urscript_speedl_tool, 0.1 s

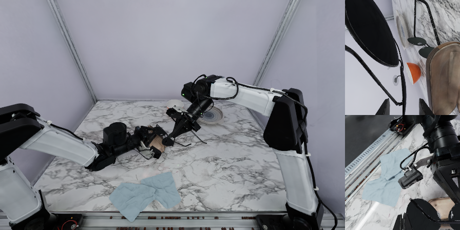R 14 386 344, -65 58 -49, -55 8 83, 2. L -76 451 411, 71 23 66, -30 95 -1, 35. Camera 571, 1 64 77, 100 -1 0

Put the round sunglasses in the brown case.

speedl(in_tool([0.000, 0.000, 0.000, 0.00, 0.00, 0.00]), a=5) # right
rq_move(255) # right
speedl(in_tool([0.000, 0.000, 0.000, 0.06, 0.00, -0.06]), a=5) # left
rq_move(173) # left
